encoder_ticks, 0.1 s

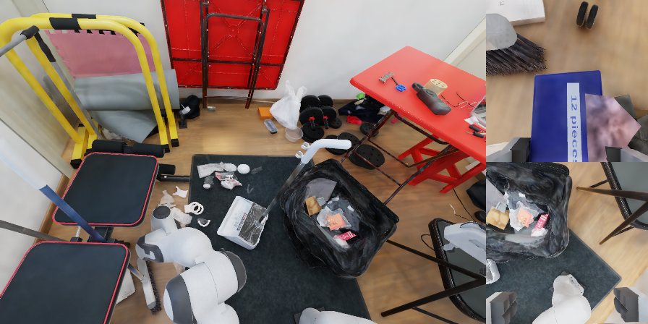R joints -21 -39 -16 -97 -11 60 56, 152 -472 694, 0 0 -100, -76 -64 0, 78. L joints -15 29 35 -127 -9 152 -34, 510 474 100, -5 20 -98, 97 23 0, 48. Camera 177 237 1203, 56 -21 -80, -17 -98 13
1810,1604,1871,941,1920,2731,2688,78,1879,2381,2447,608,1946,3773,1662,48

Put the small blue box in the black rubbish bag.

1810,1604,1871,941,1920,2731,2688,78,1867,2381,2458,601,1955,3774,1638,50
